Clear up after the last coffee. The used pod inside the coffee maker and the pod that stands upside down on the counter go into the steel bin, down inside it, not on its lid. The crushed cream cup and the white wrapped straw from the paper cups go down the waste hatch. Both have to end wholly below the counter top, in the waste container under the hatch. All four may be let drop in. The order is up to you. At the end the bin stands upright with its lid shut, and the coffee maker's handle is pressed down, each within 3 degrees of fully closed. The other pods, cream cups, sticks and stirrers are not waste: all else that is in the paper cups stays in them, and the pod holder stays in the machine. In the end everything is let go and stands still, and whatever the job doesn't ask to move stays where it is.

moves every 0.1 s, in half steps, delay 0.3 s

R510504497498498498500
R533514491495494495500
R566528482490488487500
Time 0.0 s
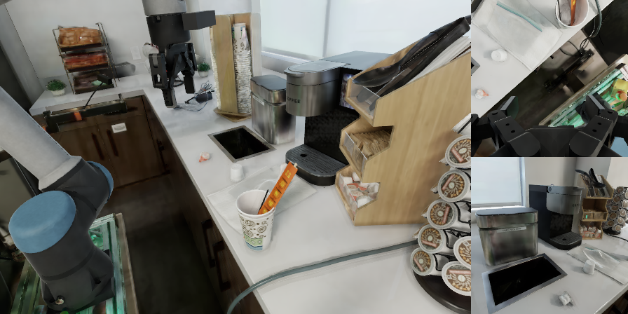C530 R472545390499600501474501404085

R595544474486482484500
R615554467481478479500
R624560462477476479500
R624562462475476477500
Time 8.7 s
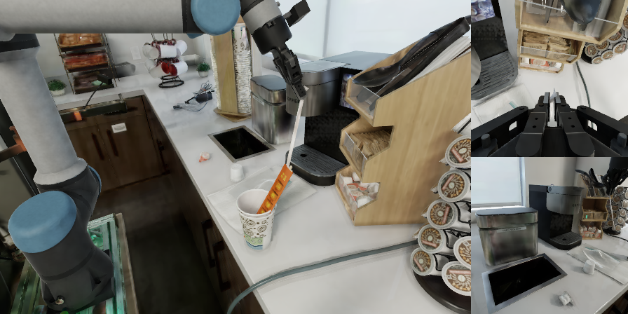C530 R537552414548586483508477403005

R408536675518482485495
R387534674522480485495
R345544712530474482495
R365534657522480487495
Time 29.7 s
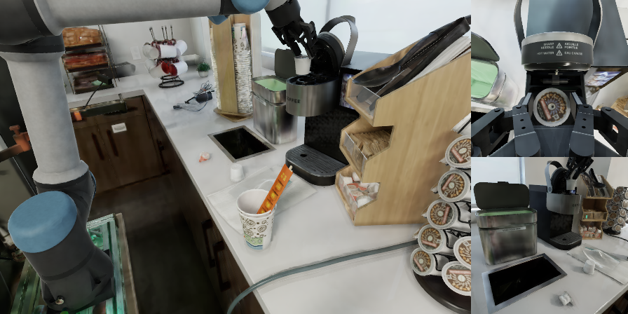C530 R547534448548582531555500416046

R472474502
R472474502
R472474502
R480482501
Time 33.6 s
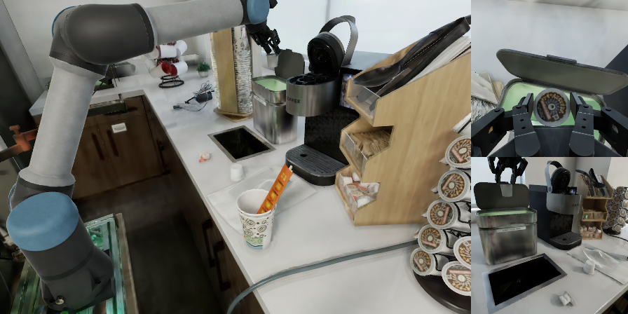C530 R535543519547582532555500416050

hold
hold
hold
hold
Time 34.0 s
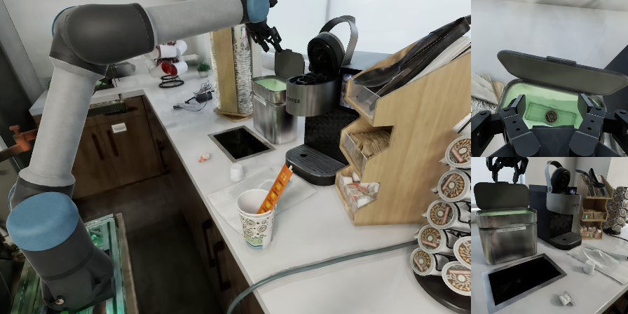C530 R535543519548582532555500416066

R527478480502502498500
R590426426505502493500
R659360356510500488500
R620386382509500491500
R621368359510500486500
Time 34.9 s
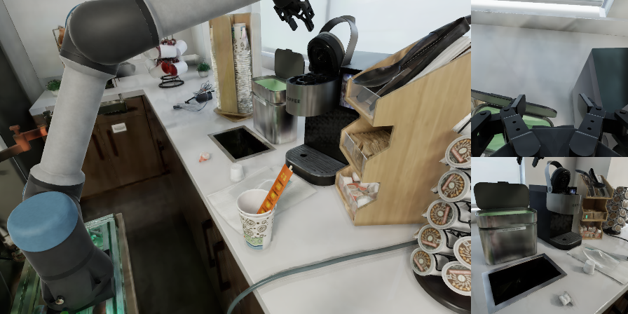C530 R566515488555575537554501416066

R511476476
R498490498
R498490498
R498492498
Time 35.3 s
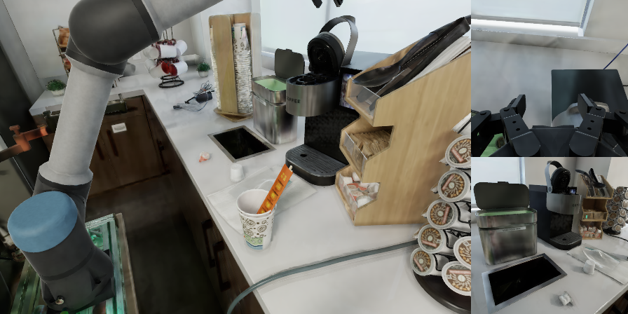C530 R572508478558573537554500416066

R498492498
R498494498
R500496500
R500496500
hold
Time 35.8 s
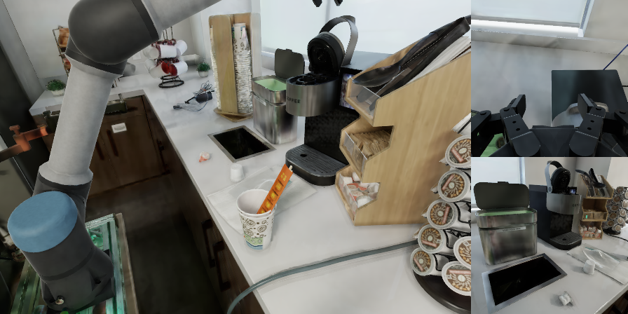C530 R572507478558573538554500416066

hold
hold
hold
R509508495500500500460
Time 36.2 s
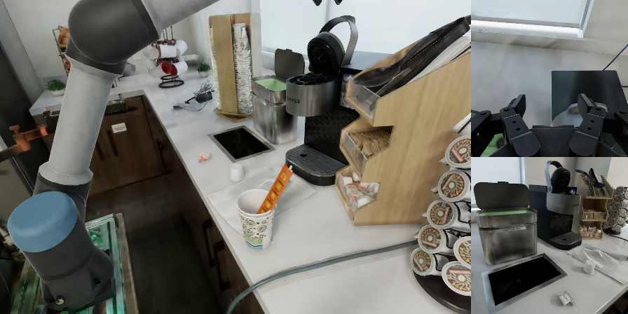C530 R571506478558572538554500416066

R517514492500500500460
R525518488500500500460
R527520488500500500469
R527524488500500500484
R527524488500500500494
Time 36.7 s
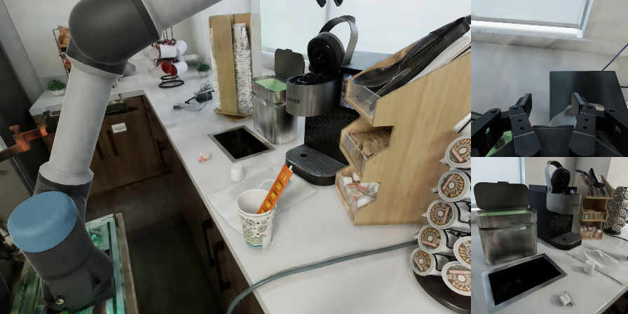C530 R574507477558572538554500416036

R527526490
R529524488
R527524490
R527522488
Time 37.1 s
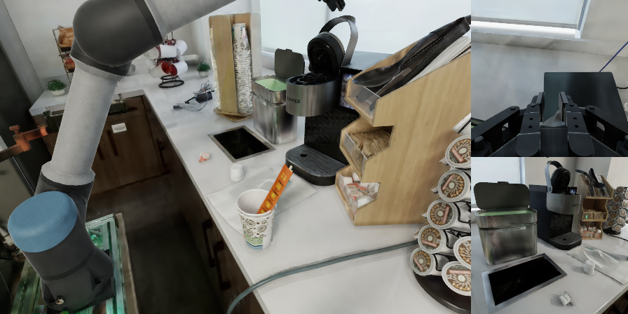C530 R578510475558572538554500416020

R527522490
R529524488
R527524488
R526522486
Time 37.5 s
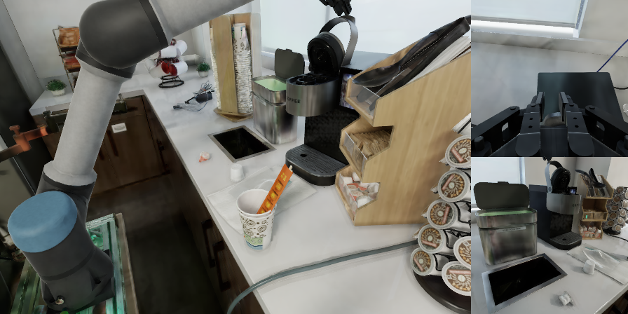C530 R582513472558572538554500416020

R508512485
R493502483
R479494483
R480490485
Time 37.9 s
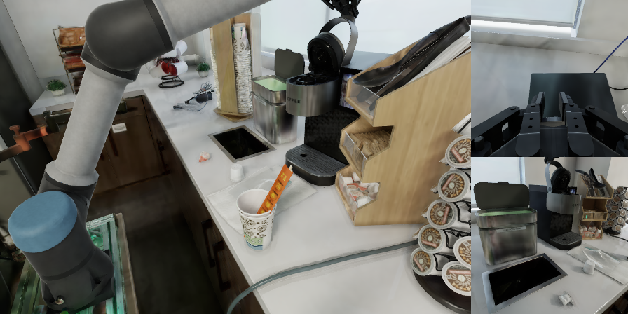C530 R586516470558572538554500416020

R477490483
R475490483498500502500
R473490482
R475490481
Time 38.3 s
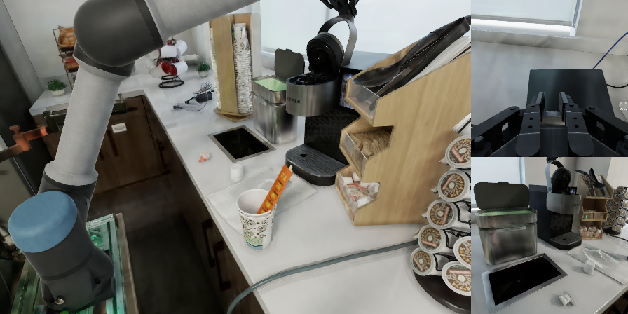C530 R582514467558572538555500416020

R475492481498500502500
R475494481
R473494482499500504500
R473496482
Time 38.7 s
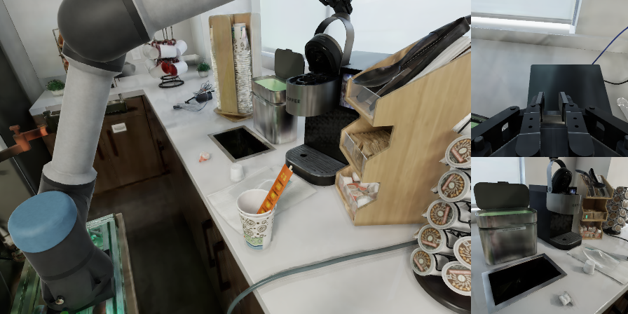C530 R578512464557573537555500416020

R473498482497500505500
R471500480
R471502480
R473502480498500502500
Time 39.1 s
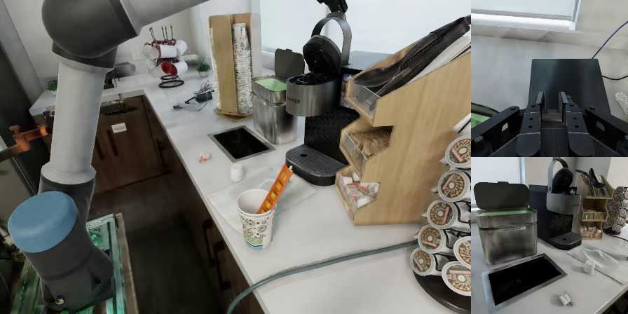C530 R572511461556574537555500416020

R473504482499500504500
R473504482
R473506480497502505500
R473506482
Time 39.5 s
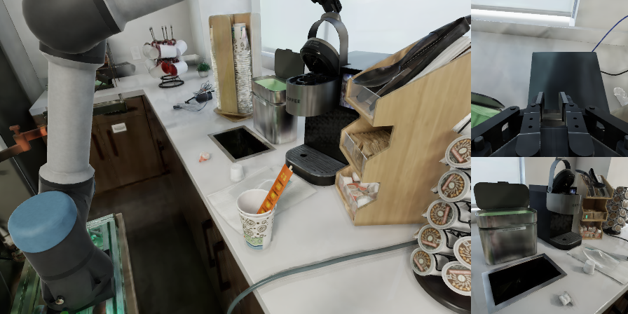C530 R568510458555575536555500416020

R473508482
R471510482499500504500
R473512482
R473512482
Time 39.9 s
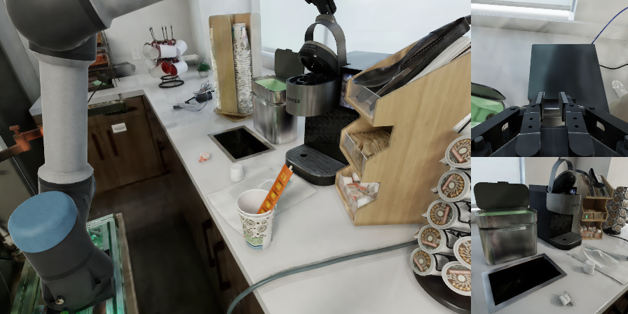C530 R563511455554577535554500416020

R473512482498500502500
R473512482497500505500
R475514483
R475516483
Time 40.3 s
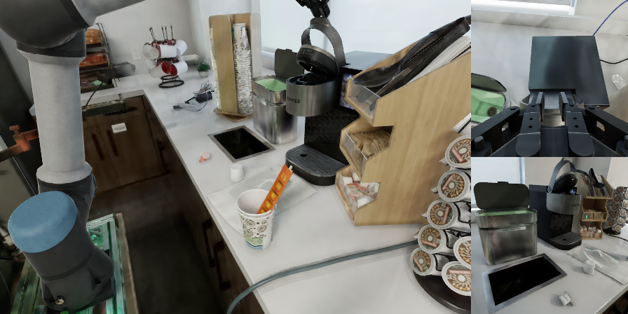C530 R558512452552578534554500416020

R475518483498500502500
R475518483
R477520483497500505500
R477520483
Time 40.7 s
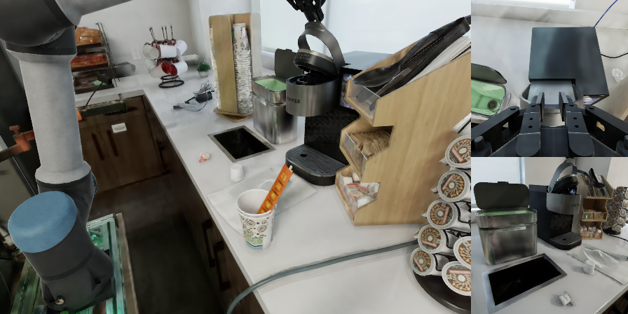C530 R554515449551579533555500416020

R477522483
R478522485
R480524485
R480524487
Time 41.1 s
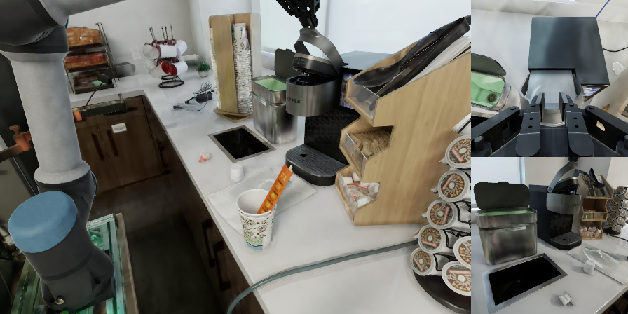C530 R550518446549581532555500416020

R480526487
R482524488
R482526488
R484526488
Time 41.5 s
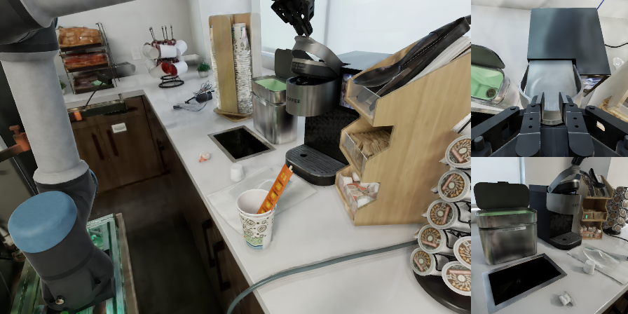C530 R546522444549581532555500416020

R484528488
R486528490
R486530490
R487530492
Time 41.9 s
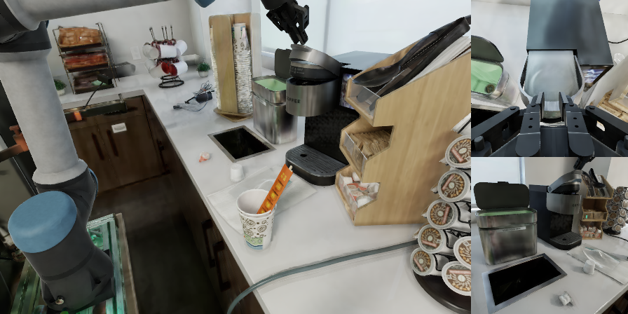C530 R543527442549581532555500416020

R487530492
R489528493
R491526493
R493526493
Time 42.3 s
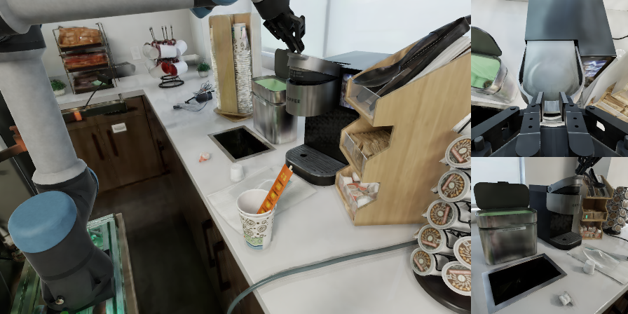C530 R541531441549581532555500416020

R493526495
R493524495
R493520497
R495518497
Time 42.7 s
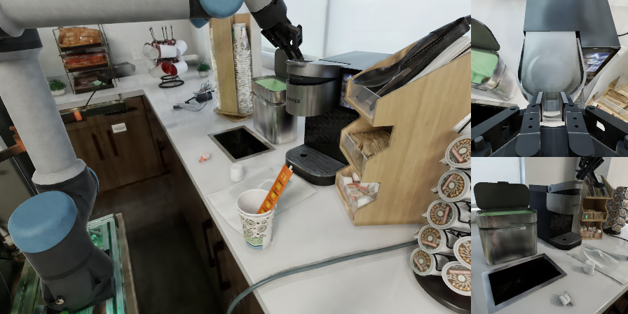C530 R540536440549581532555500416020

R496518499
R496518499
R489506495
R483496494
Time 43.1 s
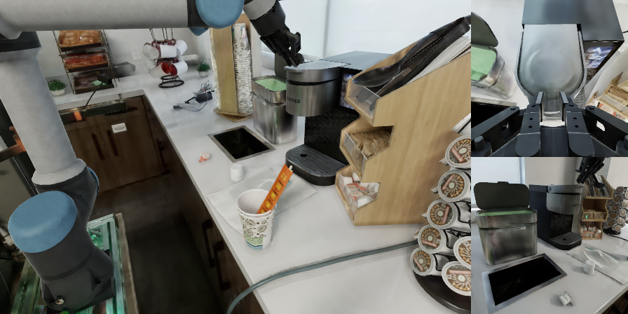C530 R539539439549581532555500416020

R479486493
R479488493
R479488493
R477488493
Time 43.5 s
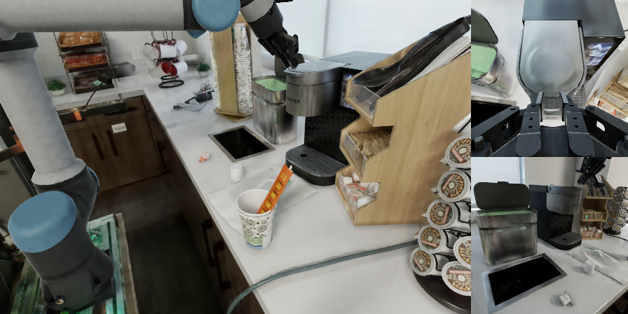C530 R537539438550581532555500416020

R477488493500500502540
R477488493500500502540
R479488493500500502540
R479488493498500500531
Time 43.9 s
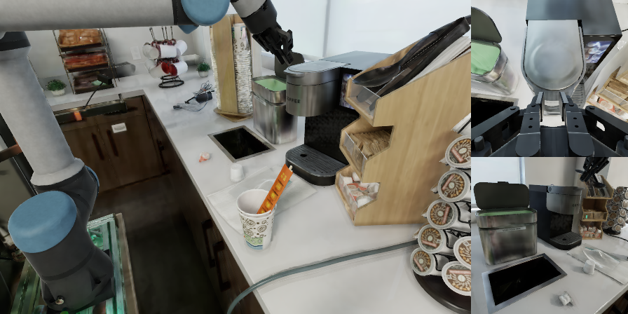C530 R533536437550581532555500416020

R487494494498500500519
R493498497500500500507
hold
R498504500
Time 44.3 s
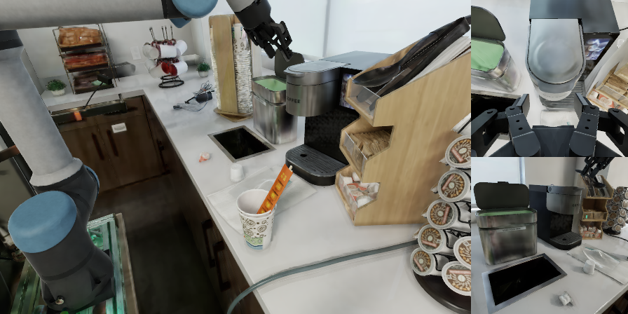C530 R530533436549581532555500416063

R498504498
R498504498
hold
hold
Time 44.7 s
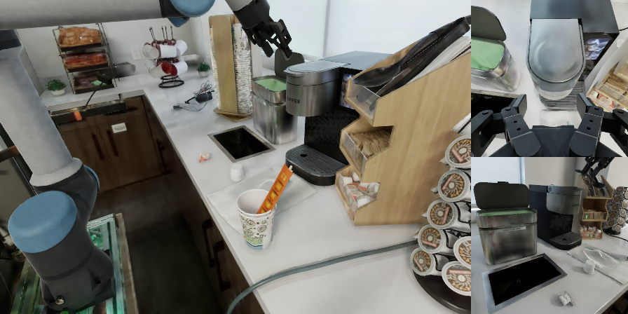C530 R530533436549581532555500416064

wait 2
R496522503499504506500
R481584509499512520500
R458666514496524541500
R425736515490534556500
R396768509483542563500
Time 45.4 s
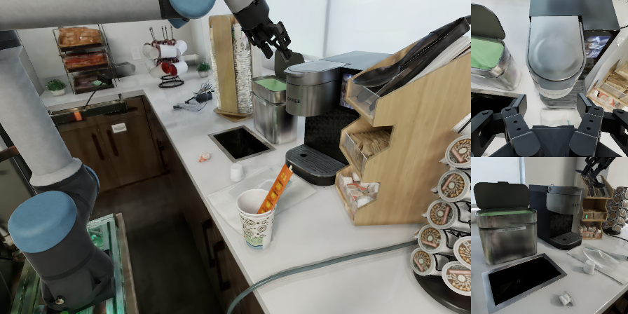C530 R529538436547583531552502415064

R370768496477544562500
R362738483471542555500
R376686477472534542500
R413618482480522527500
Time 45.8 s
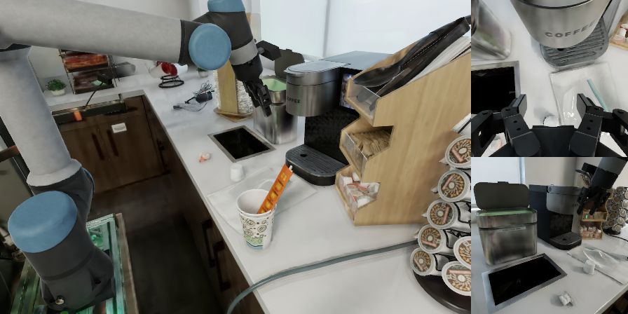C530 R512583438519597515528509404064

R458554492492510513500
R488516498
hold
hold
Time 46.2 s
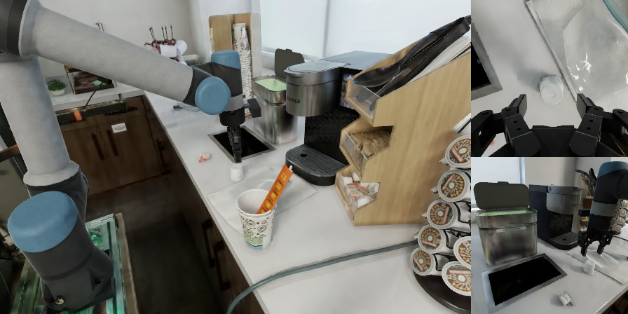C530 R495608434500600500511500401064

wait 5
R500510500
R500520500
R500528500
R500528500
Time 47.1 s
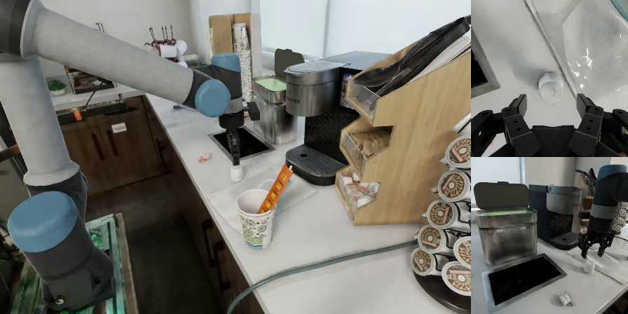C530 R494608434500600500511500401064

R500528502
R500528502
R502530502
R500530500
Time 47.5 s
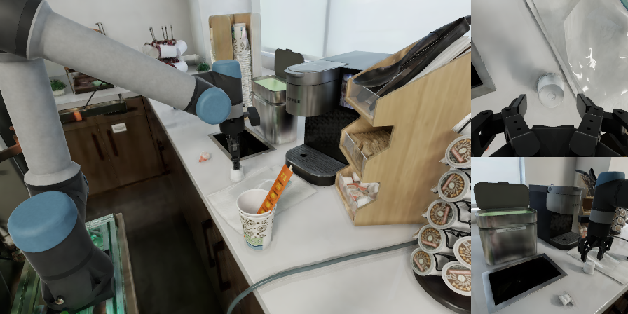C530 R494613434500600500511500401064

R500528500
R500528500
R502518500500500500460
R502508500500500500460
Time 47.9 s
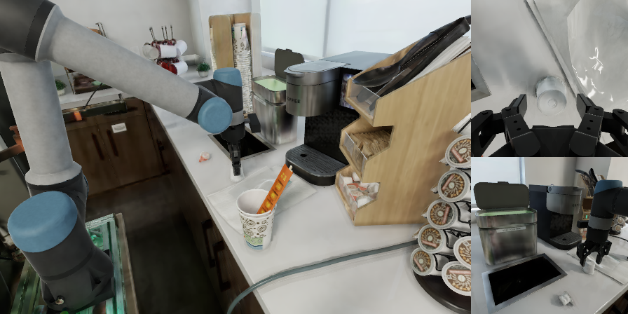C530 R494619434500600500511500401064

R502500500500500500460
R502500502500500498460
R502500502500500498466
R502496500500500498467
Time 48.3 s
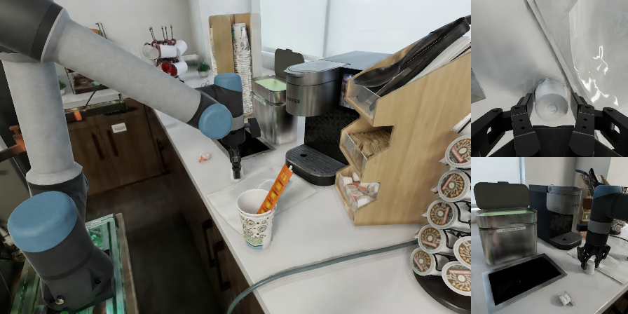C530 R494621434499600500511500401034

R502496500500500498467
R500496500500500500467
hold
hold
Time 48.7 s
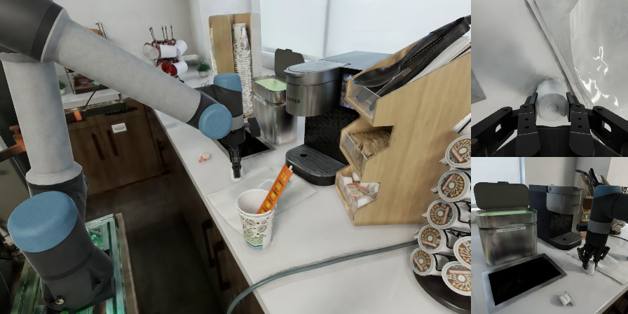C530 R494621434500600500511500401033

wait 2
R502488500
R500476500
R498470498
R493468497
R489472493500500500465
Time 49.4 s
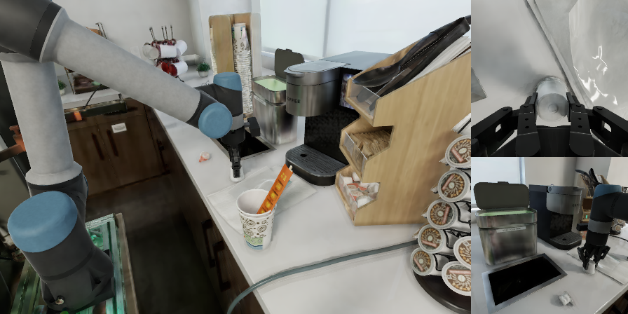C530 R494619434500600500511500401034

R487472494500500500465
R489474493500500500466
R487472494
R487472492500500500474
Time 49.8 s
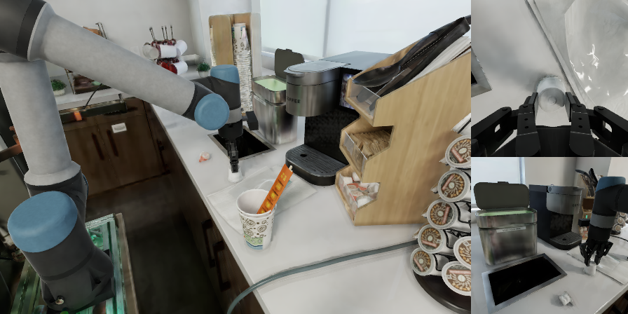C530 R492614434500600500511500401033

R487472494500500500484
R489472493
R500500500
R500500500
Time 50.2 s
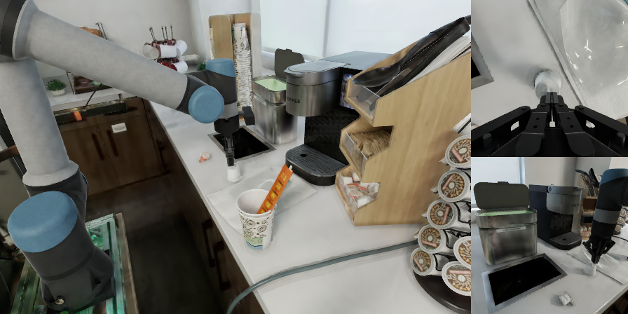C530 R490610432500600500511500401001

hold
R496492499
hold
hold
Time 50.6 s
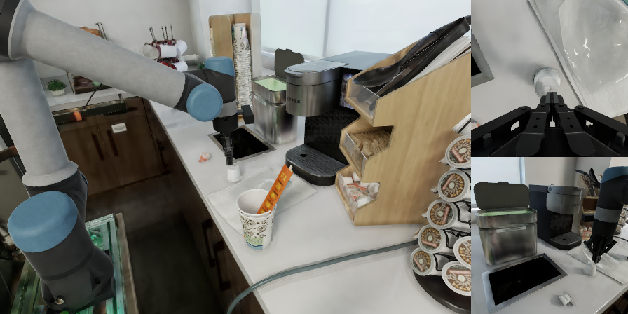C530 R489609432500600500511500401001

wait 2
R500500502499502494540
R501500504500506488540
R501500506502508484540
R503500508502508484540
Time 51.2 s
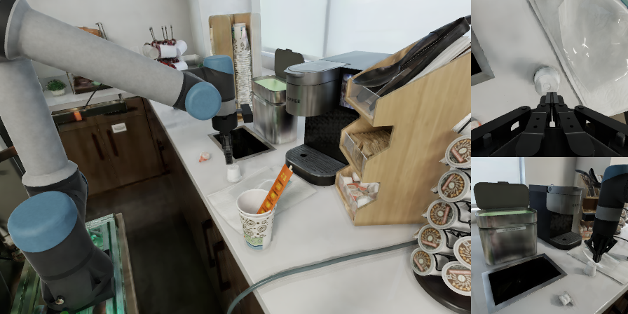C530 R489609432500600500511500401001

R503500508502508484538
R503500508502508484526
R501510504500506488514
R500520502501504492500
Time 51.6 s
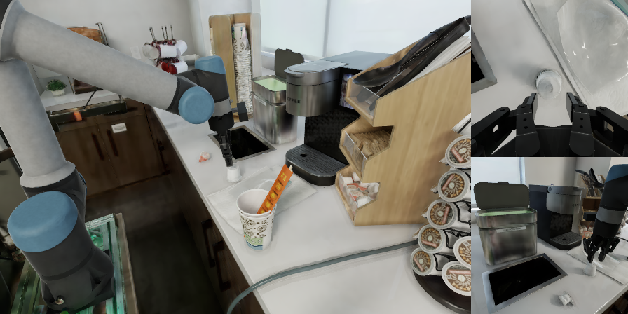C530 R490609434512599500505500400056

R502528502
R504530501
R506530501
R506530499
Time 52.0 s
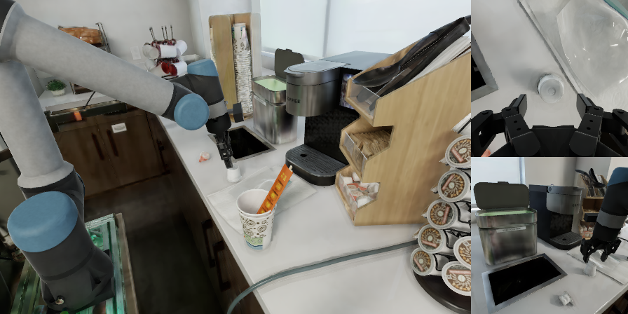C530 R490611434517599501502500400063

R506530499
R506532499
R506532499
R508532497
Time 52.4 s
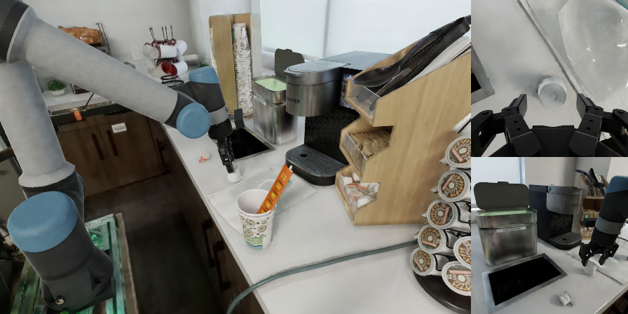C530 R491616435517599501502500400063

R506522497500500500460
R502512498500500500460
R500504500500500500460
R500504500498500500460
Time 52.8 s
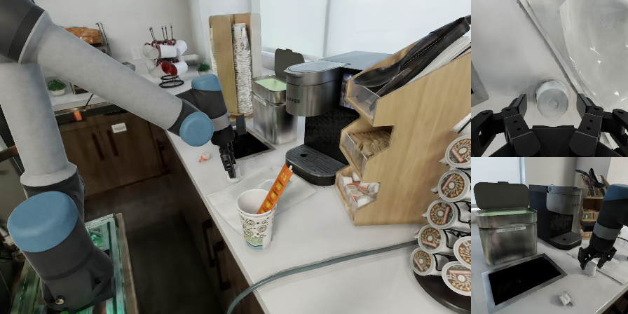C530 R492621434517599501502500400063

R500502500498500500466
R500502498500500500467
R500504498500500500467
R500502500500500500467
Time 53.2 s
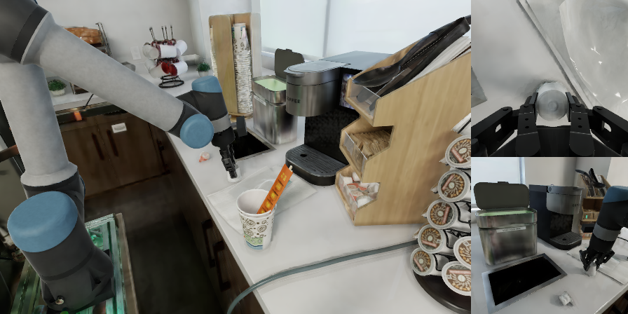C530 R492621434517598500502500400032

hold
hold
hold
hold
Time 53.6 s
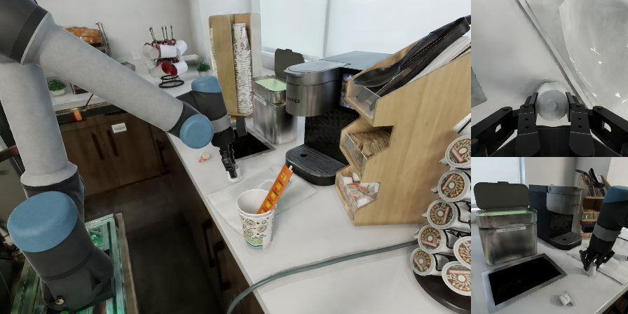C530 R492621434518598501502500400032

R500492498
R500480498
R495470497
R492468497
R489468495
R489468495
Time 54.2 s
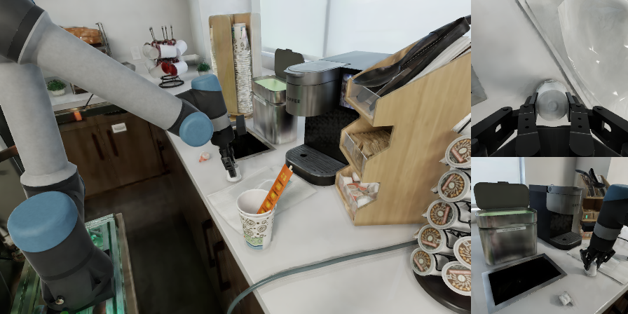C530 R491619434517599500502500400032

R489468493
R489468493
R487468494
R487468494
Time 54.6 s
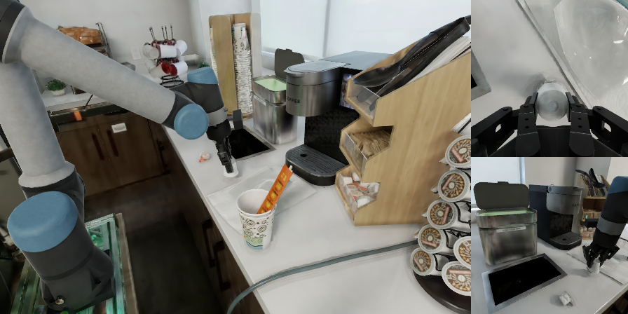C530 R489614433517599500502500400032

R487468494
R487470494
R487468494
R489468493
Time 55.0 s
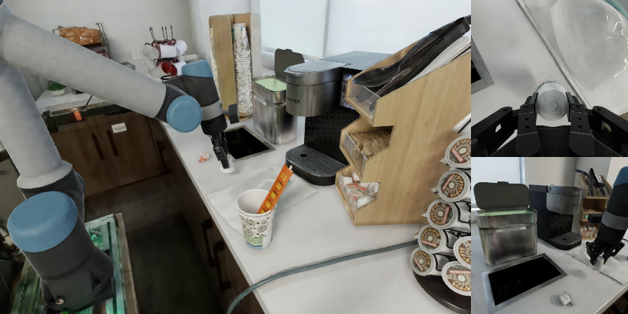C530 R486608431517599500502500400032

R489466493
R489468495
R493476497
R498488500
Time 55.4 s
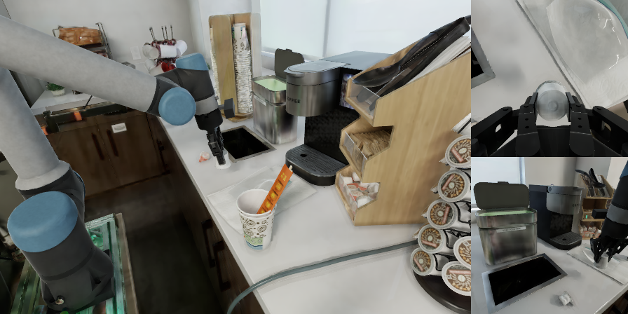C530 R484604430517599500502500400032

R502494502
R502494502
R502494502
R502494500
